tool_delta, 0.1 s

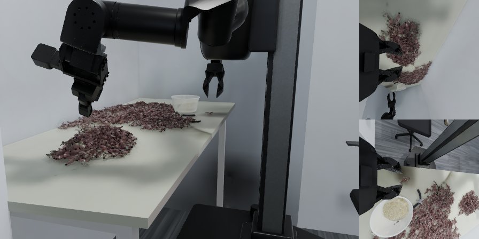R 160 217 1587, -13 87 -48, -96 0 27, 41. L -251 159 934, -18 55 81, 31 -75 58, 40. Camera 304, 0 21 98, 100 -1 0

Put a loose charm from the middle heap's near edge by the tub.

R502499481500500500504 L500500500500500500501
